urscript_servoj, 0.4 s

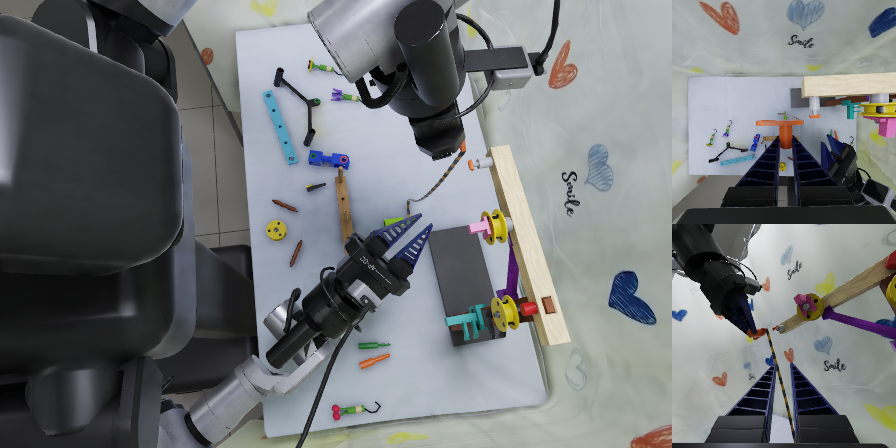R joints -1 -18 32 -109 -11 -26 -70, 404 -9 347, 72 47 50, 66 -69 -30, 22. L joints -117 57 -69 -97 95 94 18, 432 87 436, 41 1 -91, 3 -100 0, 18. Camera 254 -169 970, 3 27 -96, 99 -12 0
servoj([-0.0147, -0.3218, 0.5560, -1.8999, -0.1859, -0.4590, -1.2270]) # right
rq_move(202) # right
servoj([-2.0480, 0.9990, -1.2048, -1.6852, 1.6621, 1.6487, 0.3129]) # left
rq_move(211) # left

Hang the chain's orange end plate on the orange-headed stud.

servoj([-0.0233, -0.3364, 0.5688, -1.9000, -0.2363, -0.4628, -1.2696]) # right
rq_move(201) # right
servoj([-2.0791, 0.8922, -1.2168, -1.6200, 1.6481, 1.6505, 0.2647]) # left
rq_move(247) # left
